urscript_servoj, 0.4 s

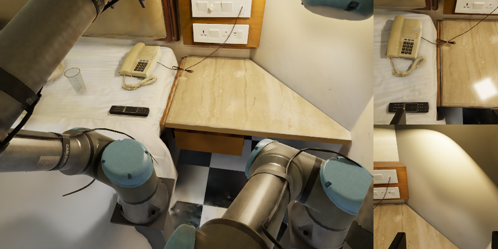R joints 68 -148 108 -105 -81 -12, 264 -171 862, 82 -18 -54, -15 -98 9, 88. L joints 72 -127 111 -102 -81 -17, 373 312 709, 50 -1 -86, 0 -100 1, 88. Camera -328 2 1023, 65 17 -74, 17 -98 -8
servoj([1.1816, -2.5814, 1.8779, -1.8308, -1.4170, -0.2107]) # right
rq_move(0) # right
servoj([1.2571, -2.2135, 1.9378, -1.7800, -1.4199, -0.2881]) # left
rq_move(0) # left

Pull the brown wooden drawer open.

servoj([1.2527, -2.4561, 1.9350, -1.9393, -1.4277, -0.2217]) # right
